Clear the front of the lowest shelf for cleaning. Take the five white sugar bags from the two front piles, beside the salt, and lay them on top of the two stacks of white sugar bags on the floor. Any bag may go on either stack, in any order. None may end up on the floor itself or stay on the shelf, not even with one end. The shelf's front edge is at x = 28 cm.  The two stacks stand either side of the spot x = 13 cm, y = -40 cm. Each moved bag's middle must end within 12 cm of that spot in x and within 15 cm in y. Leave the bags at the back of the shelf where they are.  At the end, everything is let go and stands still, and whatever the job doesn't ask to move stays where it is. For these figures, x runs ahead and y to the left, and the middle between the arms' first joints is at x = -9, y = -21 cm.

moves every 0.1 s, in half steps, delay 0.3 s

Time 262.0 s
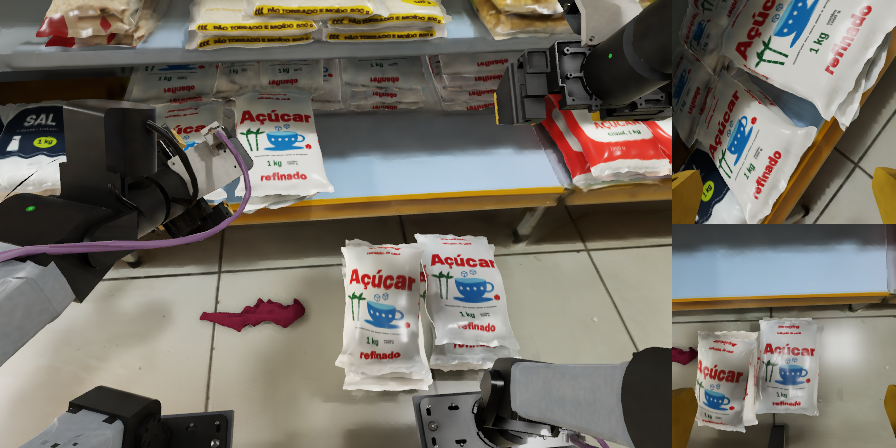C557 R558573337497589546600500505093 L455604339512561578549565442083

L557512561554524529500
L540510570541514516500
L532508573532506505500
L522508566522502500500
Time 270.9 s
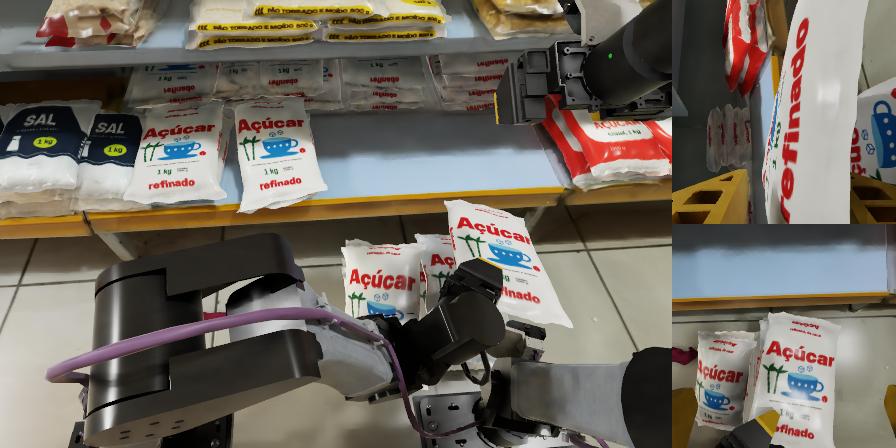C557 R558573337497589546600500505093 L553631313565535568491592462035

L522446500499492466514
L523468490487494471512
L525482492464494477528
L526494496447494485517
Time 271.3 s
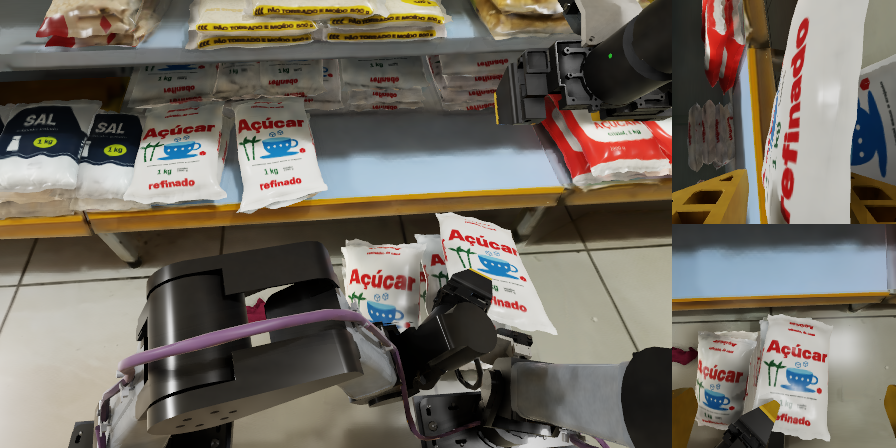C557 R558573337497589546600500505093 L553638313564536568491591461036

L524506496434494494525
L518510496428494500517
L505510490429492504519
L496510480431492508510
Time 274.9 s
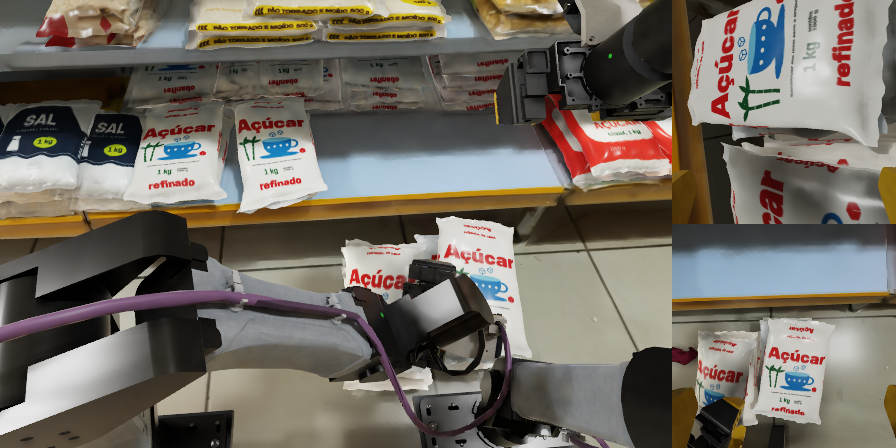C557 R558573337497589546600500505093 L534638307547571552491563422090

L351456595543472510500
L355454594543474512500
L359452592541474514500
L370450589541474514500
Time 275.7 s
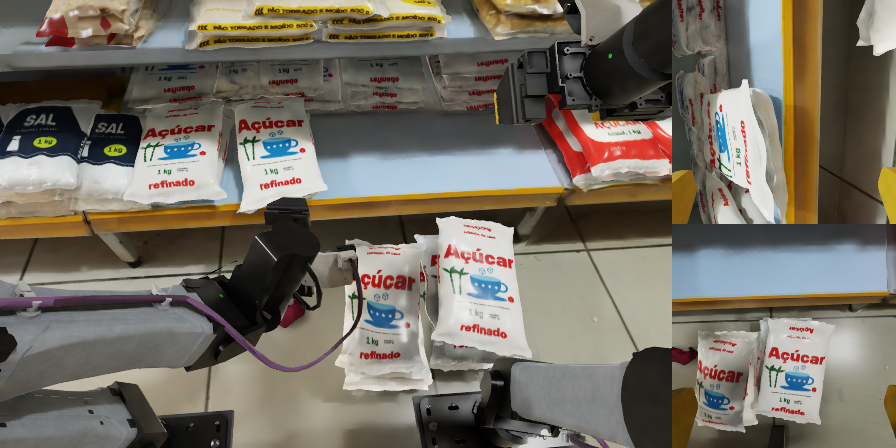C557 R558573337497589546600500505093 L482630334516550585503586449090

L495534576512502503500
L508542565506506501500
L514530564506504499500
L518498552510506495500
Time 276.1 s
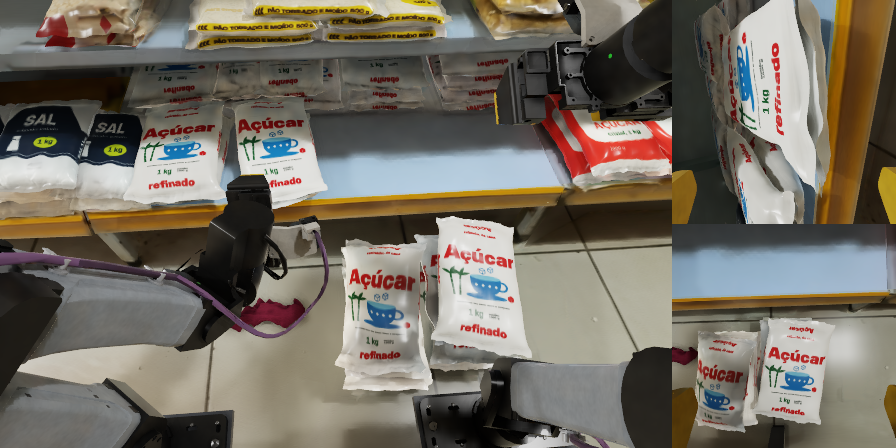C557 R558573337497589546600500505093 L468631345502543590504590457090

L519486540512506495500
L516482527510506495500
L516486523508506497500
L514490521506504499500
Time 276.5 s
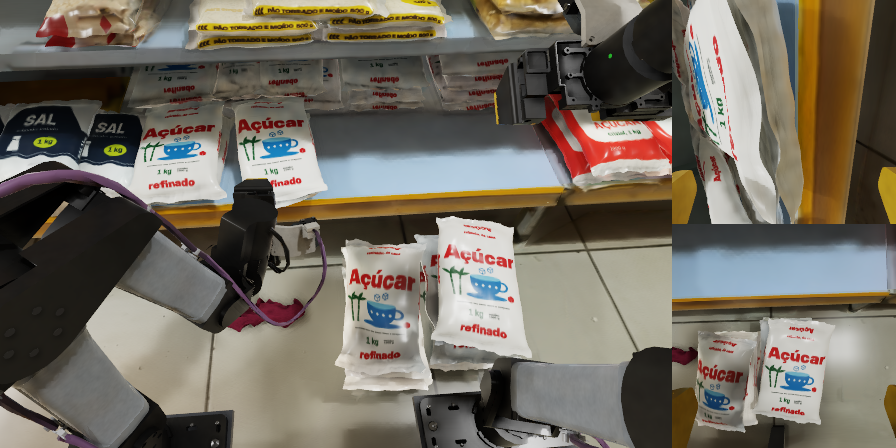C557 R558573337497589546600500505093 L467639350501546589502589454090

L512492521506504499500
L509492517504504498500
L505496508
L504498504
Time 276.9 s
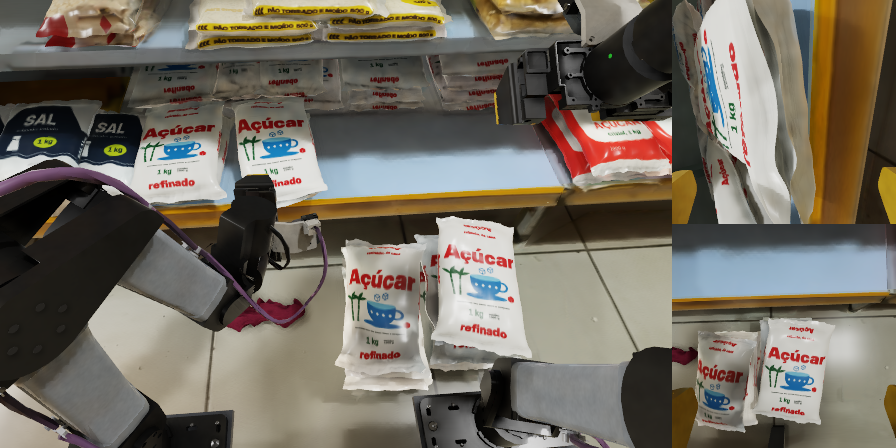C557 R558573337497589546600500505093 L468638352502544590502590456090

hold
hold
hold
hold
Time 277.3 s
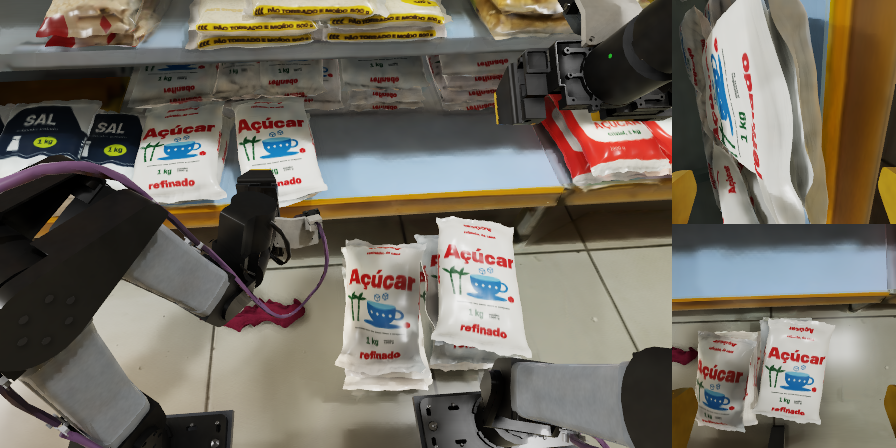C557 R558573337497589546600500505093 L469637353504542591502591458090

L498522498480500500500
L496544498458502500500
L494548497452502500500
L491546489452500500500
L491538493448500497500
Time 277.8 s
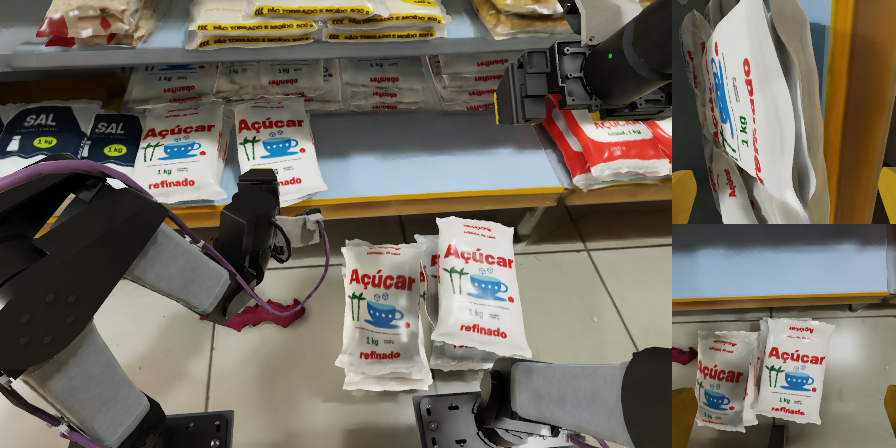C557 R558573337497589546600500505093 L470638355505544590502590456090

L489526507444498495500
L488510517456496494500
L489504511470496495500
L494500503488496497460
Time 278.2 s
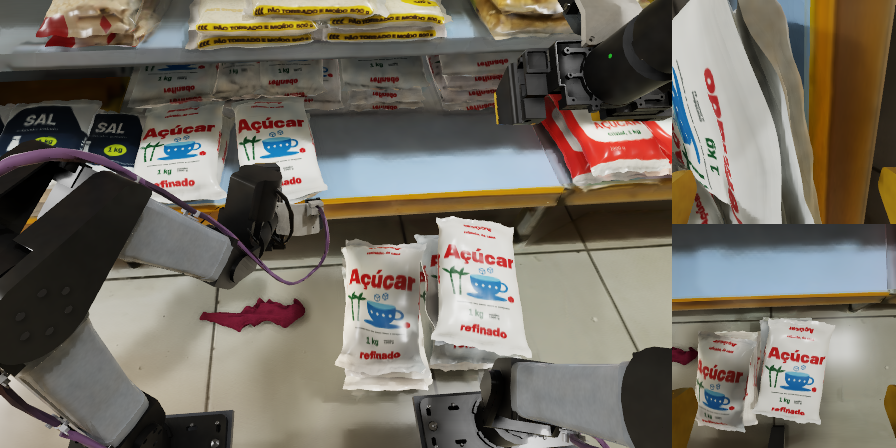C557 R558573337497589546600500505093 L470641359505559580502580440090

L494494503498494498460
L496480504514494497460
L498470504526492496460
L501454492549492496460
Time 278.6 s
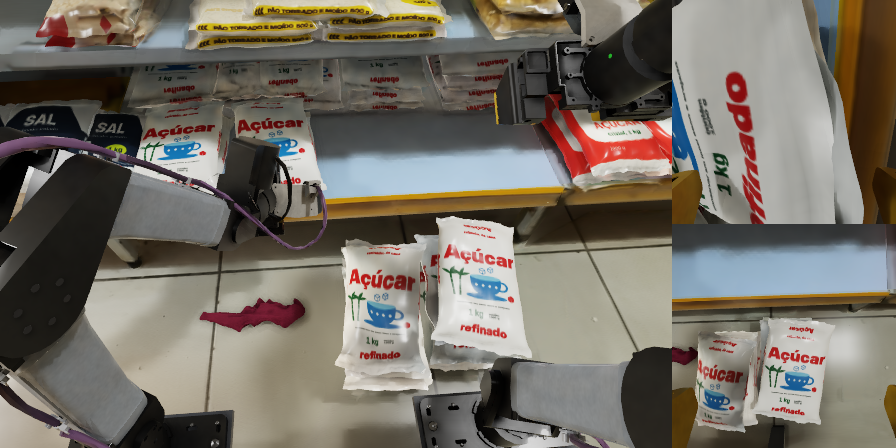C557 R558573337497589546600500505093 L469641362506568573504573432081

L501436484569490496460
L501434466579490497460
L502436452582490499460
L501474446564494508460
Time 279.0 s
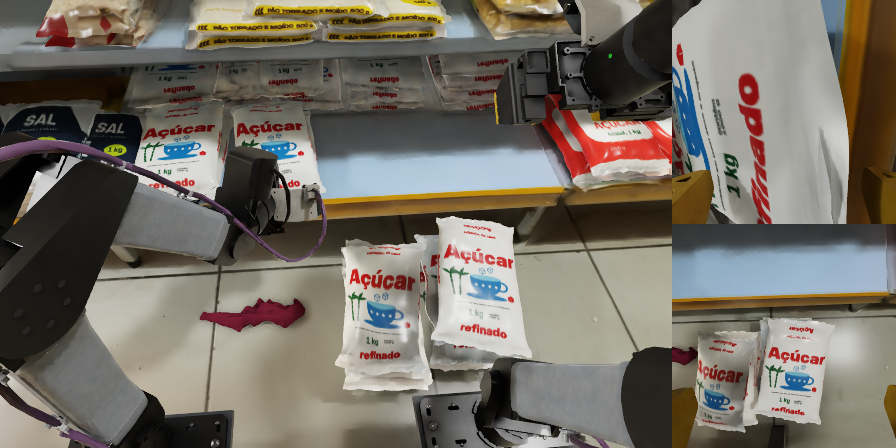C557 R558573337497589546600500505093 L469640361506559580506580441069

L499496448549498514460
L498504458527500512460
L497510464509502509460
L499514466489504507524
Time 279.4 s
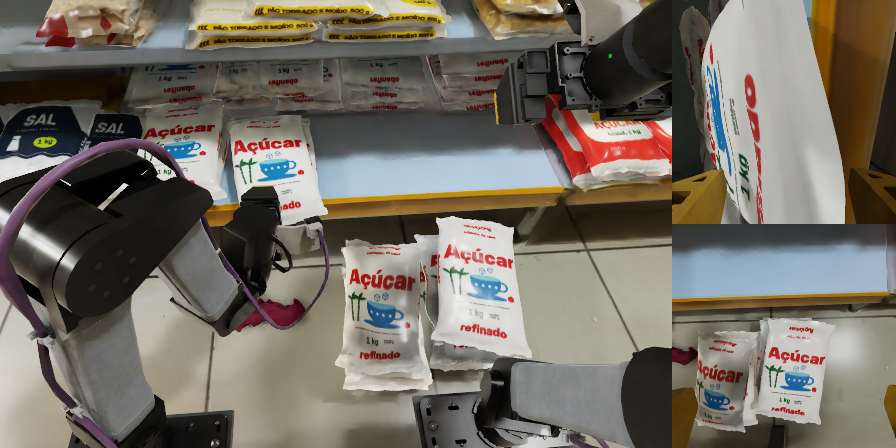C557 R558573337497589546600500505093 L469641353504535594504594465057

L501518466477504506525
L508514451472514502524
L517500441471520491500
L517496445471522487500
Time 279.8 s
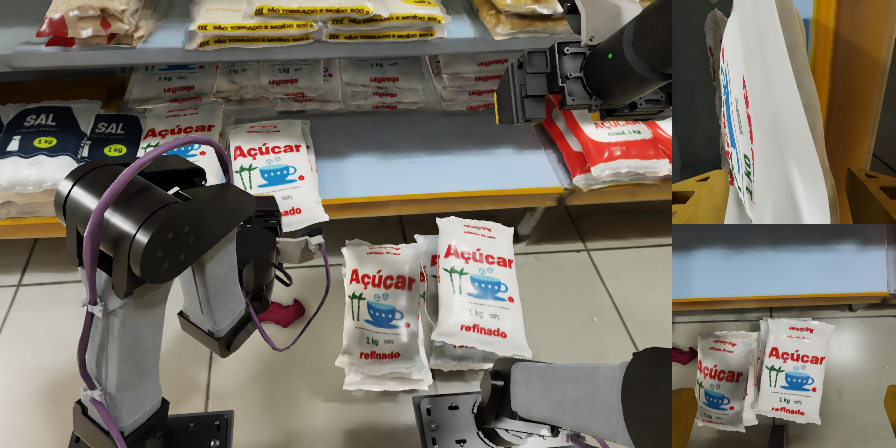C557 R558573337497589546600500505093 L470642351503527596503596472066

L518498455471524485500
L508502473477516490500
L495508484483508492500
L489518485484502497500
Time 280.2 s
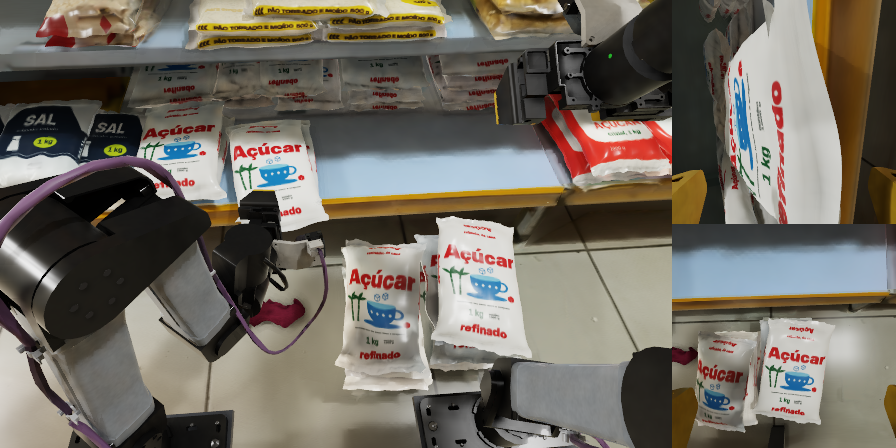C557 R558573337497589546600500505093 L472637347513533594504594466079

L491520485488500499500
L495512484490500499500
L493510485492500497500
L493510485492500497500
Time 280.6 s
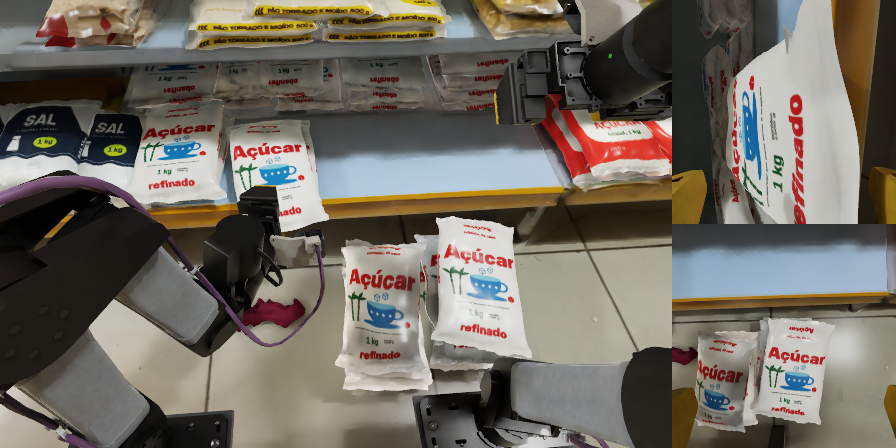C557 R558573337497589546600500505093 L473636346519536591505592462079

L493508485492500497500
L493508487494498499500
L493508489
L495508493
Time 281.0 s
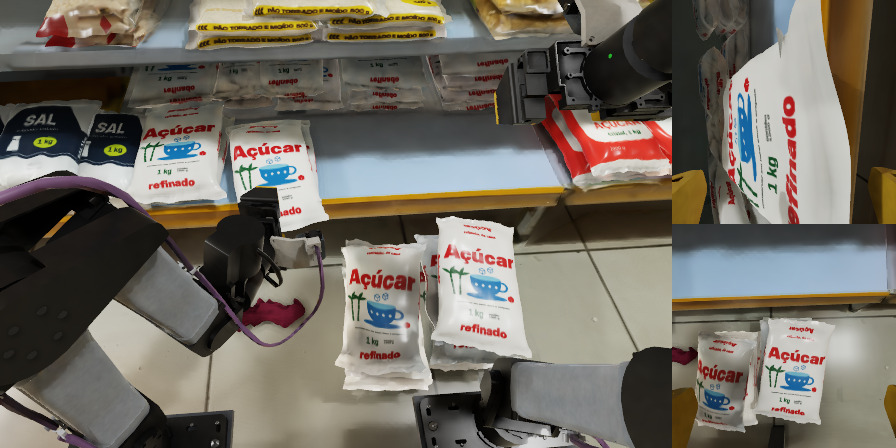C557 R558573337497589546600500505093 L474636346520537591505592461079

L496506496
hold
hold
hold
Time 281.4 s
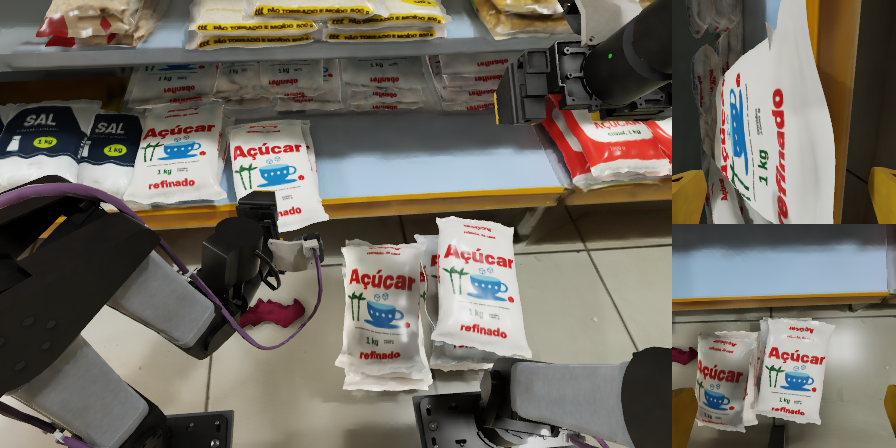C557 R558573337497589546600500505093 L473637344519540590506591459079

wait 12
L493496513500496500479
L486494525500490500479
L488494523500492500460
L494494522500494500460
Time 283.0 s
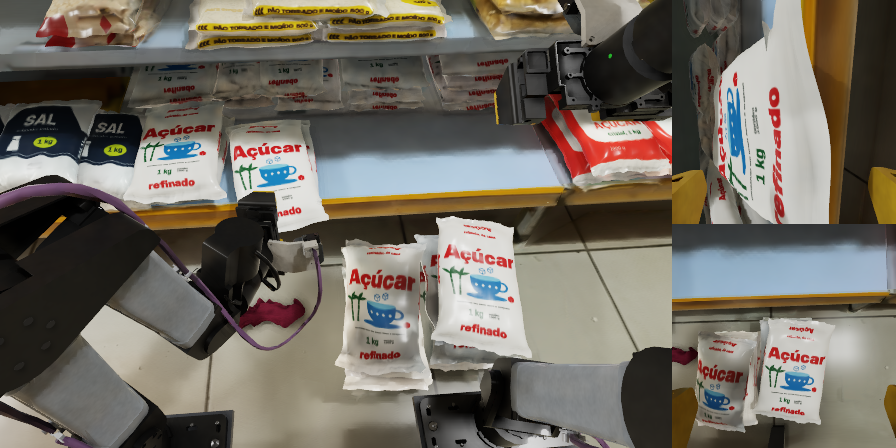C557 R558573337497589546600500505093 L473637344519540590506591458074

L497498514500496500460
L499494514502496498471
L505492494502496498474
L510490475502496498474
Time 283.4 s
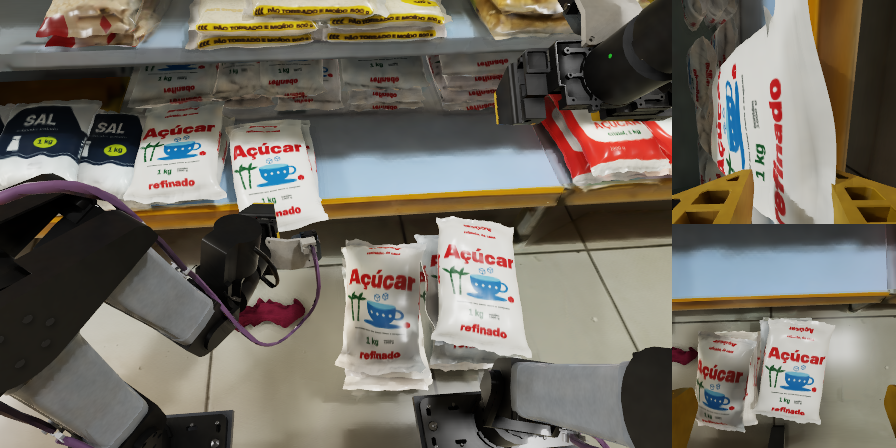C557 R558573337497589546600500505093 L471637345517541590506590458029

L512490455502496498474
L513492439
L510494451
L507494470
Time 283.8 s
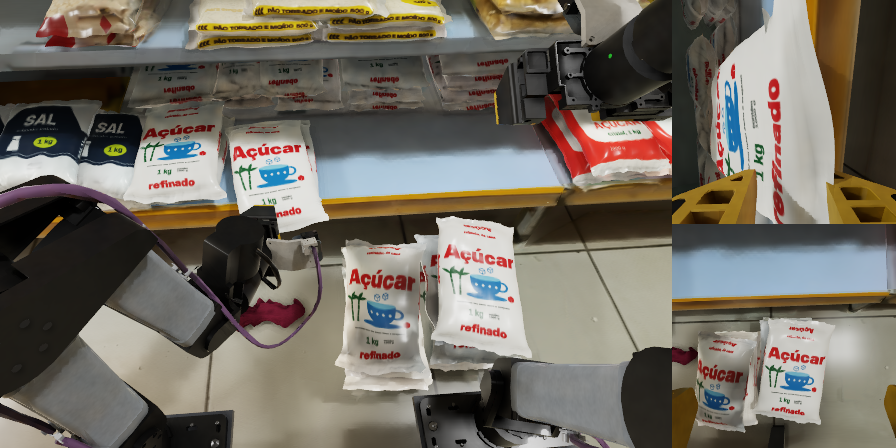C557 R558573337497589546600500505093 L472637343516541590507590458027

L501494494502498500540
L497494506502498500540
L493494515506498501533
L488498523510500503500
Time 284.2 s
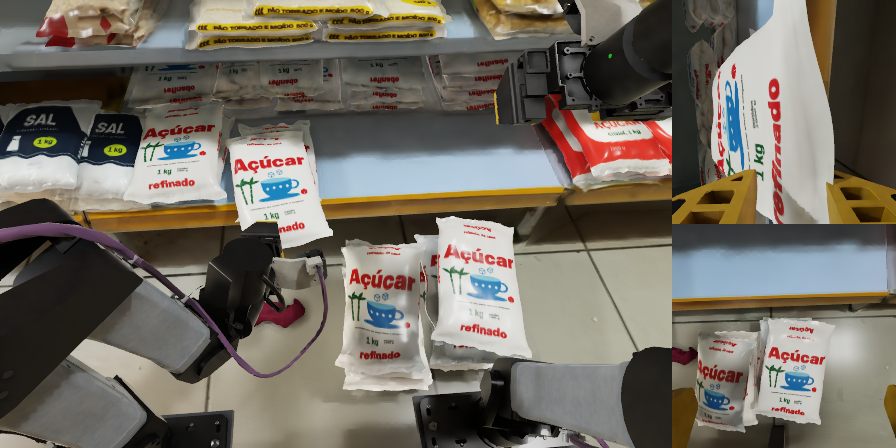C557 R558573337497589546600500505093 L473637336516541590507590458034

L483500539516500503500
L484502545520504506500
L492494541522506504500
L505480539524510500500
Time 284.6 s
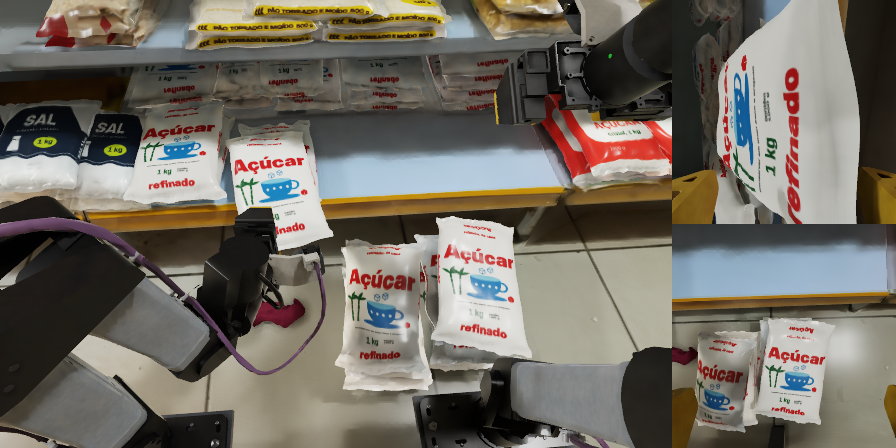C557 R558573337497589546600500505093 L470637339512538592508592460067

L515472529522510498500
L518474520516510497500
L517482512510510499500
L515490509506508499500
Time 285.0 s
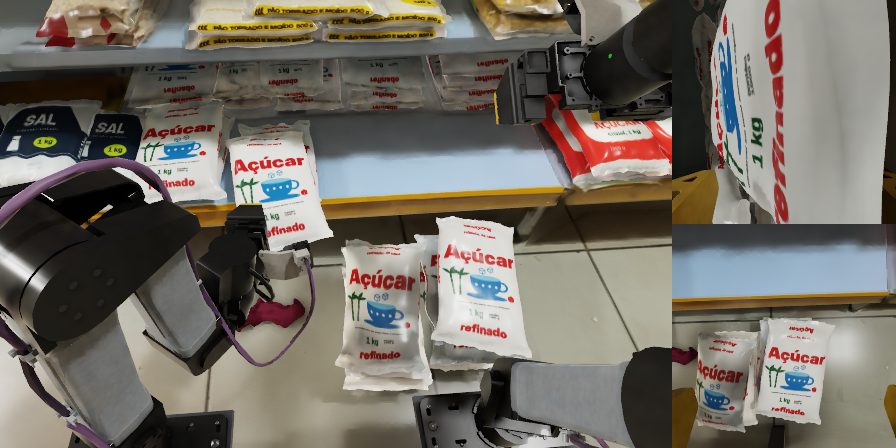C557 R558573337497589546600500505093 L467639343510535593505593465067

L513494507504506500500
L511496507504506500500
L510498505502506500500
L506502503
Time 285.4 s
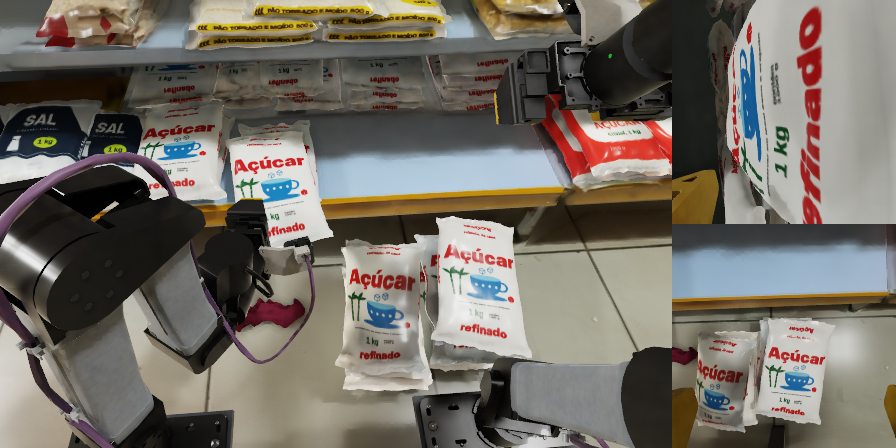C557 R558573337497589546600500505093 L468637344512530594506595469067

L502504500
hold
hold
hold
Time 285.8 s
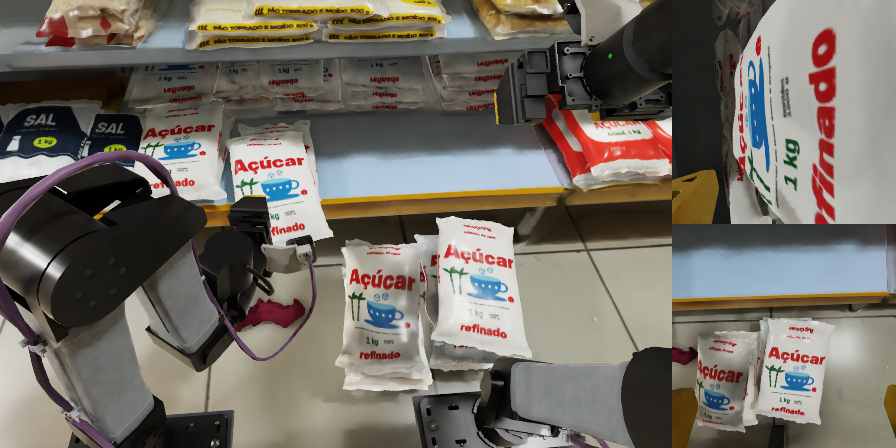C557 R558573337497589546600500505093 L469636345515529595505595470067

hold
hold
L498498502500498500460
L496498504500500500460
L495494506502500498460
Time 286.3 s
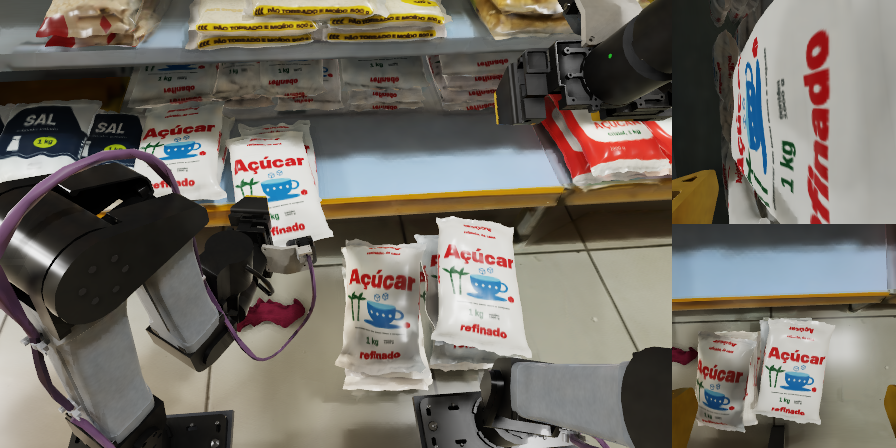C557 R558573337497589546600500505093 L469637345515529594505595470067

L496496504500498498465
L505418507525496488467
L513342507550492476469
L547284490565496464470
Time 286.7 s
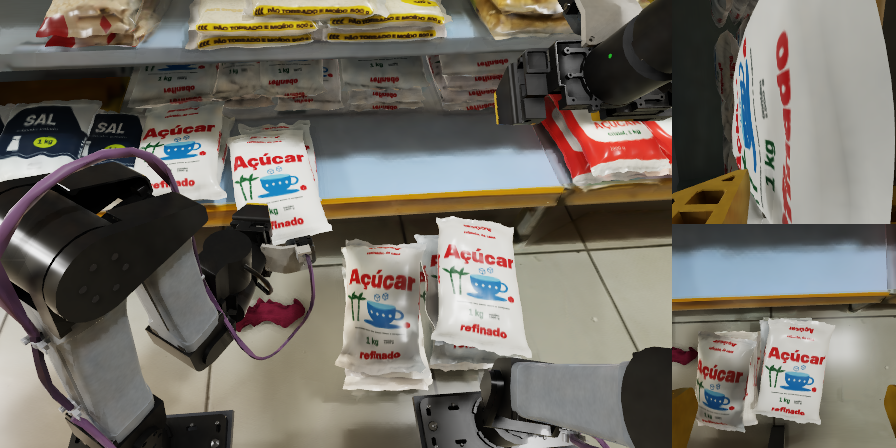C557 R558573337497589546600500505093 L469636346515528595504596471033

L575254470574500452473
L618286460564510451474
L648300463561516445475
L667304469553520440475
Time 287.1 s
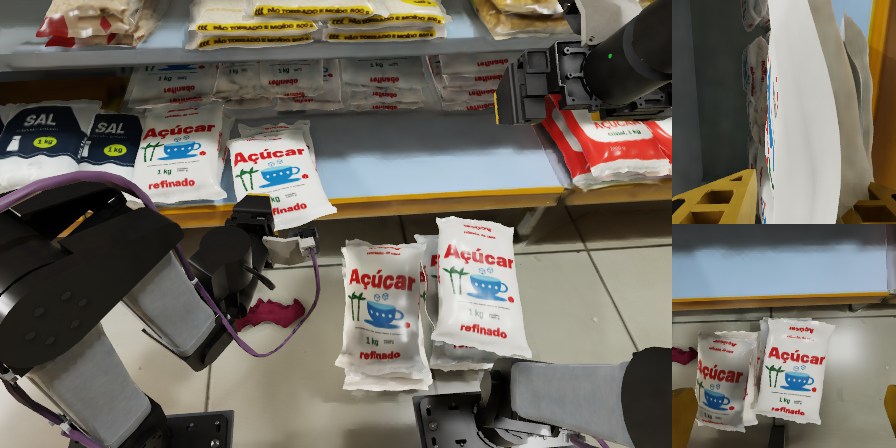C557 R558573337497589546600500505093 L472627345516521597505598478026

L673308473546520436490
L671312469534520437490
L672320463522520438490
L670318457511522441490
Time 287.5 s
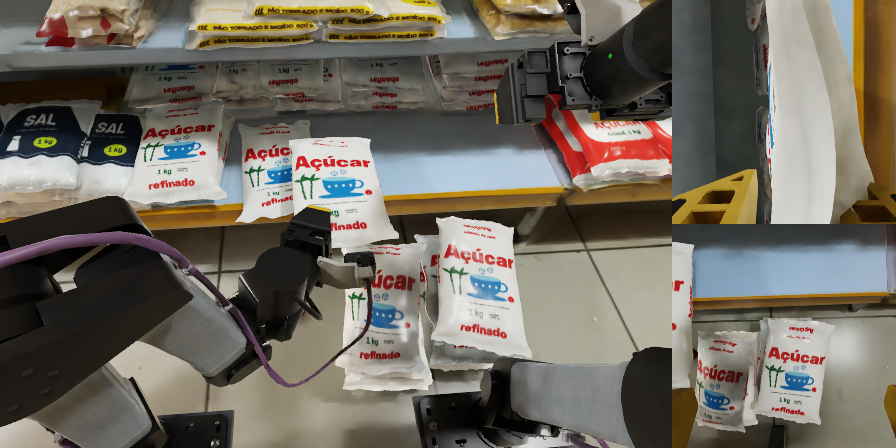C557 R558573337497589546600500505093 L498622335535516592501598482026

L675316453505522442490
L664320456503520444490
L654326457501518444490
L617364470501512444490
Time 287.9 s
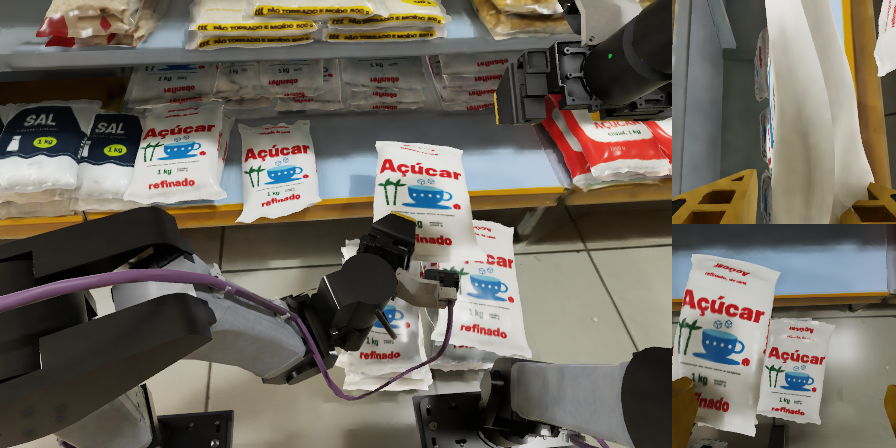C557 R558573337497589546600500505093 L527616327552518583500598479026

L586394483501504444490
L553420497503496448490
L536428507504492452490
L525436508505492460490
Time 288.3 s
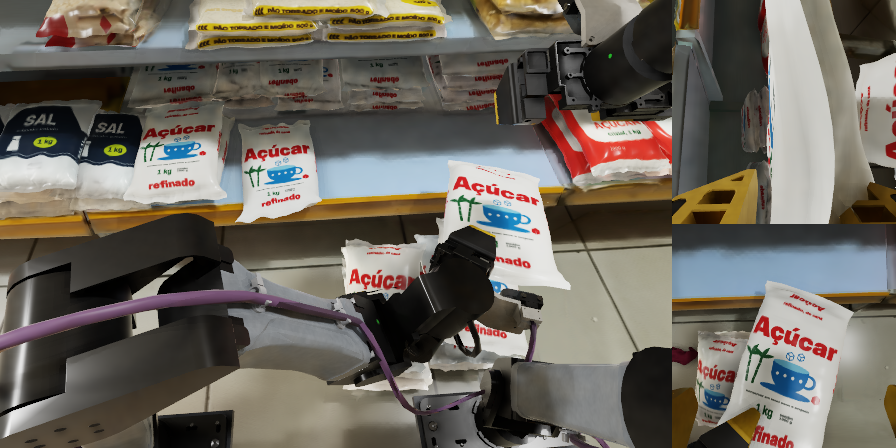C557 R558573337497589546600500505093 L551617317564527572494595470026

L526438506505496466490
L528452496497498470516
L529490485486498477516
L531496489467498487537
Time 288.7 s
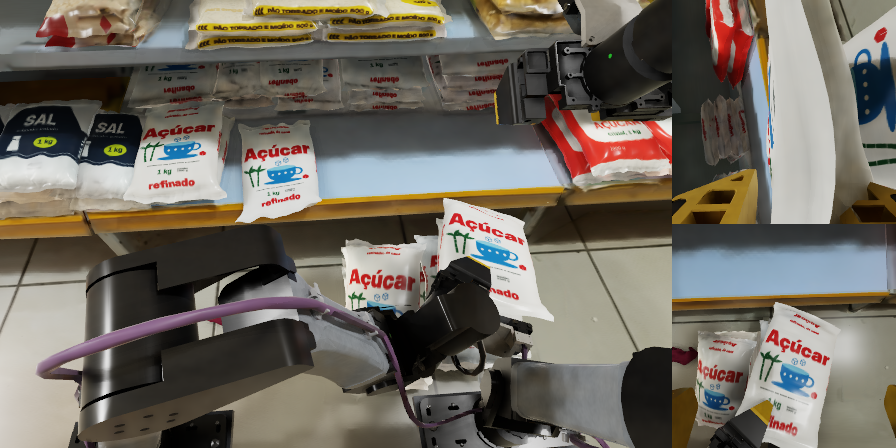C557 R558573337497589546600500505093 L550631315561538569484592464026

L530494497450496500524
L526492498439494511528
L514496497432492518516
L493506489432492524518
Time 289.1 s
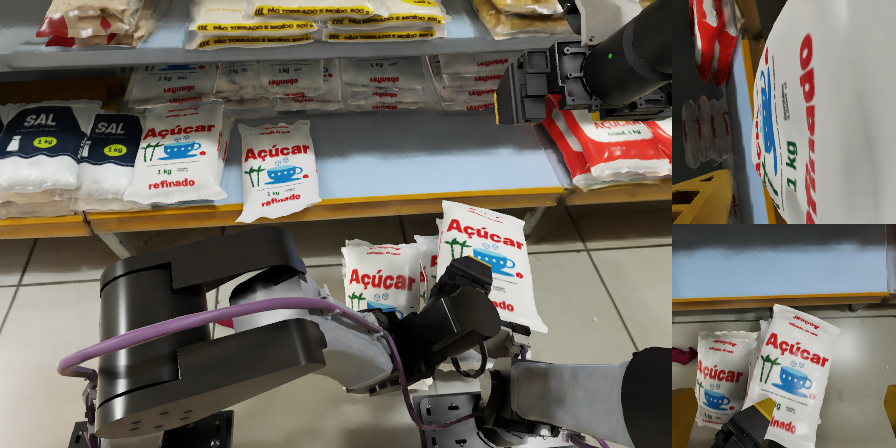C557 R558573337497589546600500505093 L551636314560545565483588455058

L476518476433492530510
L458540456443492533505
L443560441453494536500
L451508443474496526500
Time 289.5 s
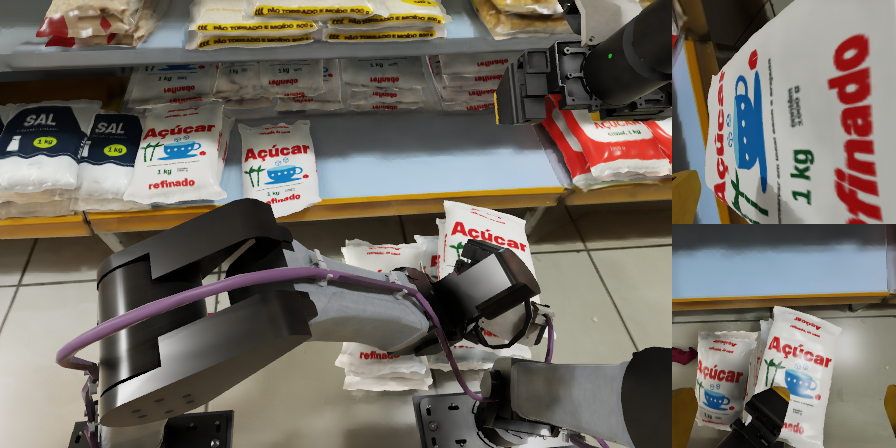C557 R558573337497589546600500505093 L555638314553569549476568431087

L467444461493496511500
L478432474
L484436479
L485458487
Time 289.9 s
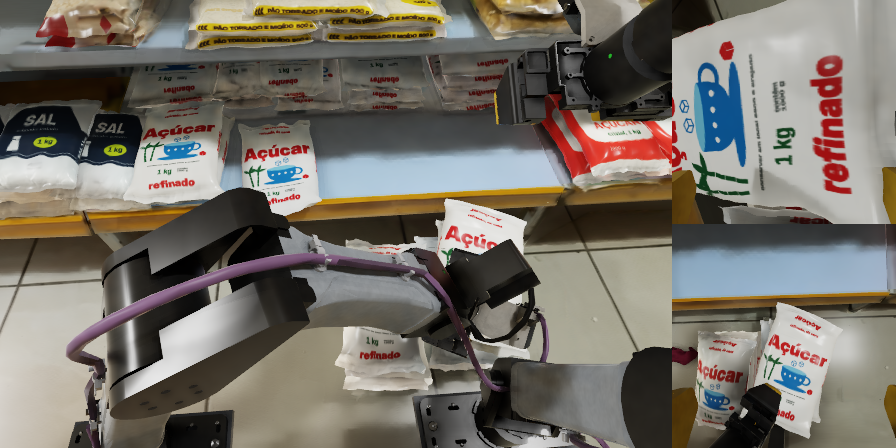C557 R558573337497589546600500505093 L549643309542584535469549418090

L479478490499496508500
L477484490499496510500
L479484490499496508500
L483482492499496506500
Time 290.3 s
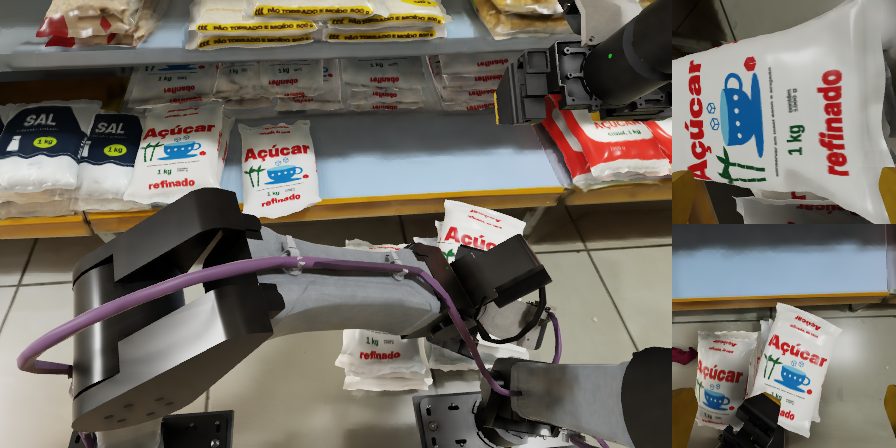C557 R558573337497589546600500505093 L549637307544583535470550419090

L489484493
L492490497
L494500499
L496504500
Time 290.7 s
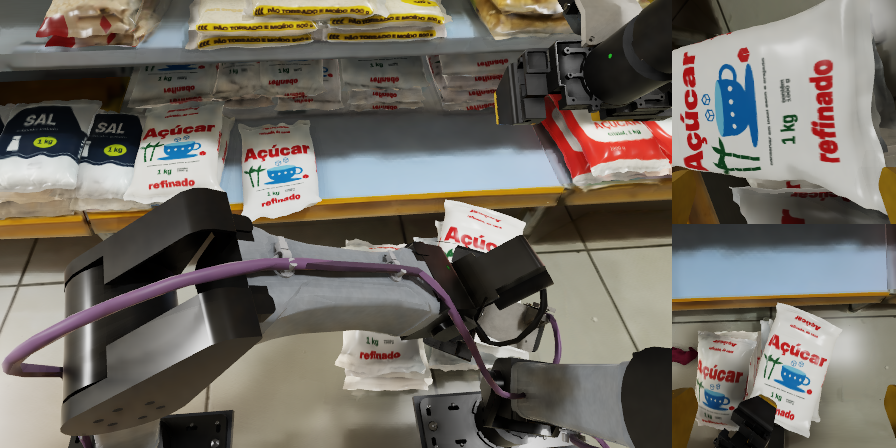C557 R558573337497589546600500505093 L547636306542584535470549418090

L498504500
hold
hold
hold
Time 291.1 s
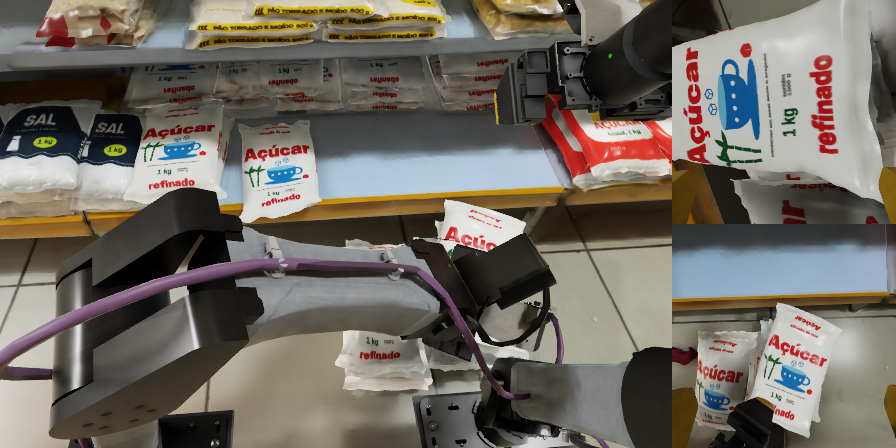C557 R558573337497589546600500505093 L547635306540585535470549418090

L491494511508500497488
L480484520516498495488
L453472534529494494494
L434462544539492493500
L405460558545490490500
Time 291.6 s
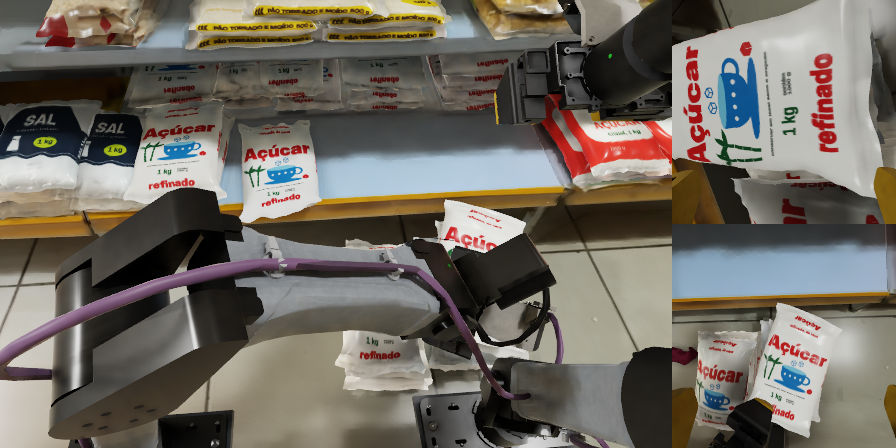C557 R558573337497589546600500505093 L546634306540584536470549418082

L383458572551486486500
L362470582550484482500
L360476586550484478500
L360480584548486476500
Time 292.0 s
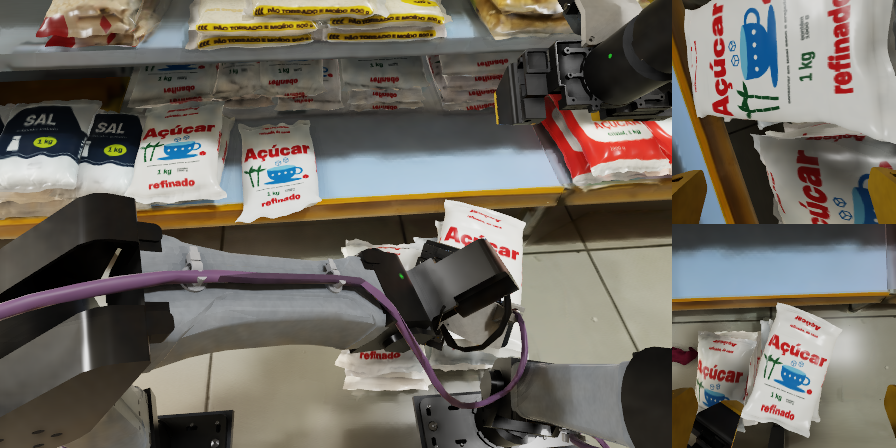C557 R558573337497589546600500505093 L533630310540577550474561425079

L364480580550488476500
L371472577552490476500
L377466572552494476500
L384462568552496478500
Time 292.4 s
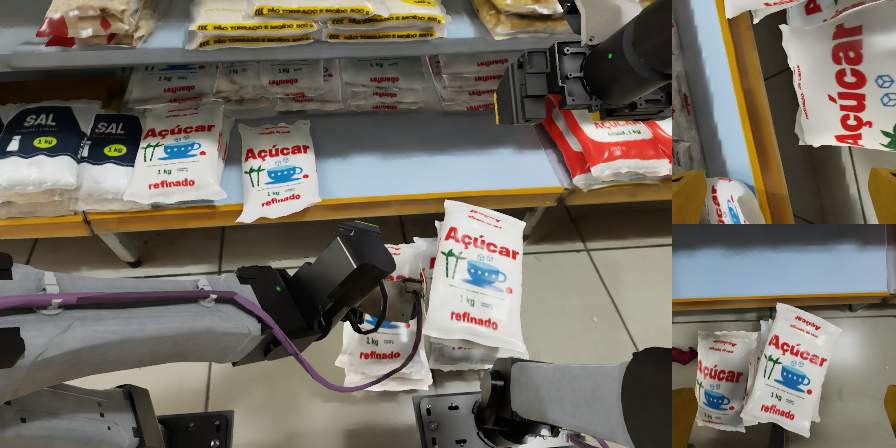C557 R558573337497589546600500505093 L502631323536562570488577438079

L388458564554496481500
L418474561548500484500
L447496560537502491500
L485520557524506496500
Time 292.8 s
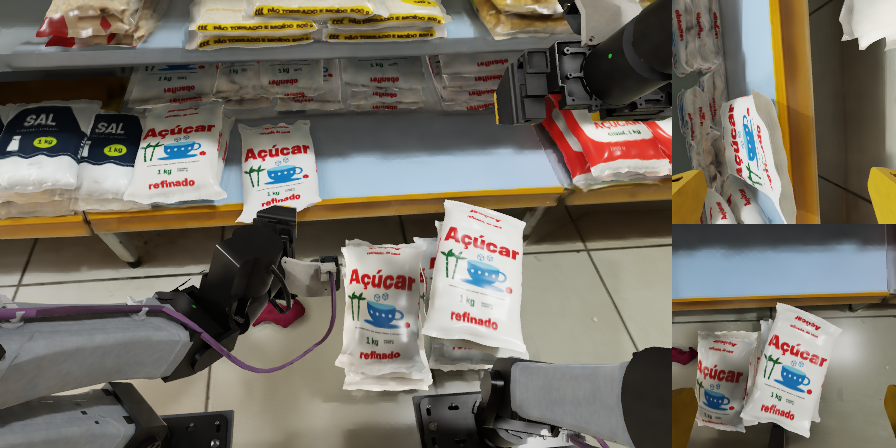C557 R558573337497589546600500505093 L479632333528548583499587450079

L507528555518508496500
L519524554514510495500
L522518552512508495500
L517500534512508495500
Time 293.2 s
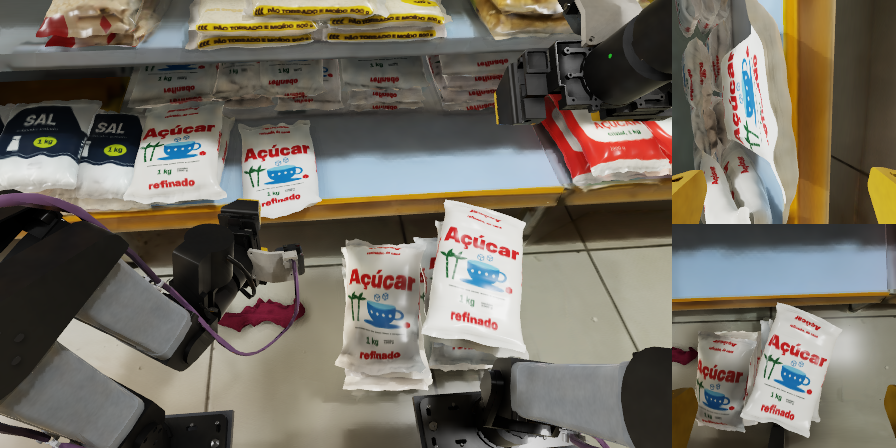C557 R558573337497589546600500505093 L467640341523543587503589455079

L513494515510508497500
L506492503508506499500
L504494500508506499500
L504496500508506499500
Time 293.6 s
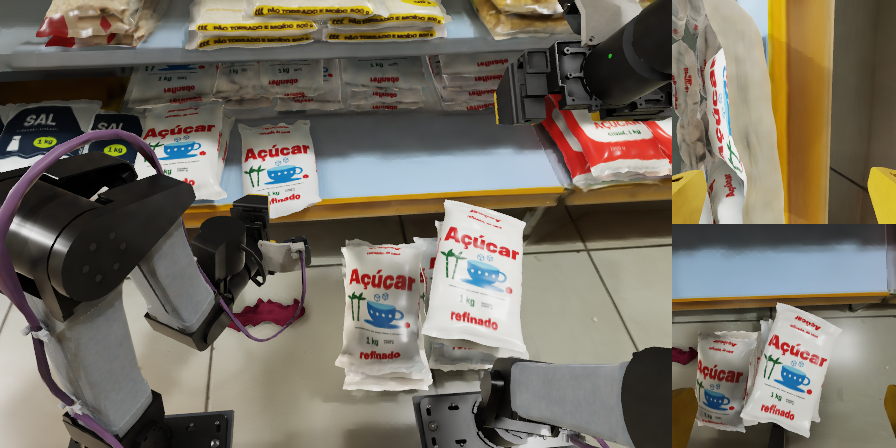C557 R558573337497589546600500505093 L469645348524542588503590456079

L504496500506506499500
L502498498504506500500
L502494498
hold
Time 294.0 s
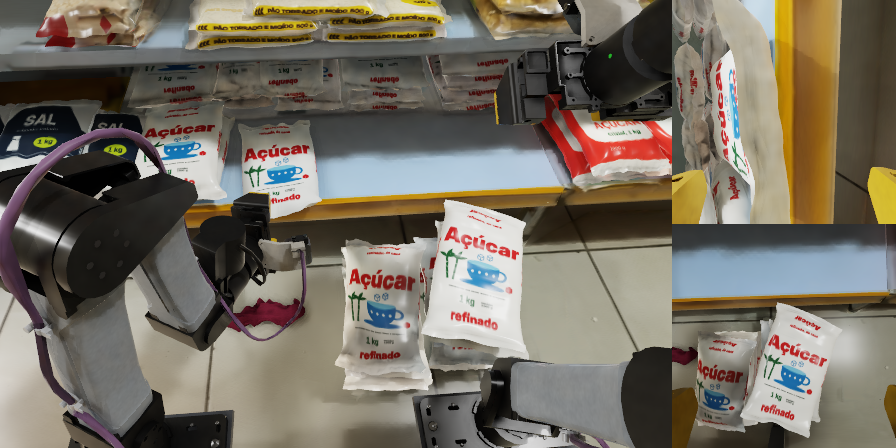C557 R558573337497589546600500505093 L469644348525540588503591458079

L500502496
L499506494
L497508494
L496506496
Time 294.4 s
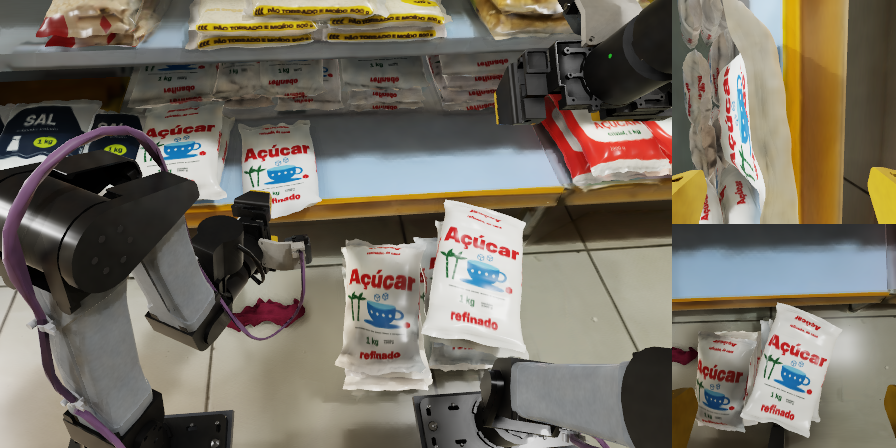C557 R558573337497589546600500505093 L470643349527538589503592460079

L498504498
hold
hold
hold
